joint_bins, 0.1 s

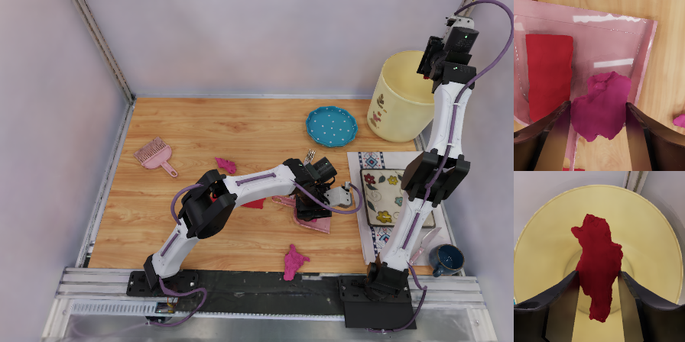R joints -17 130 144 -39 0 1, 592 -481 315, 87 -26 -42, -29 -96 0, 39. L joints -60 128 104 -45 13 30, 223 -128 54, -3 -41 -91, -100 4 2, 51. Camera -166 12 966, 51 3 -86, 2 -100 -2

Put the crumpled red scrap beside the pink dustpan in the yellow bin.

132 120 117 130 130 129 181 128 125 132 121 128 128 185
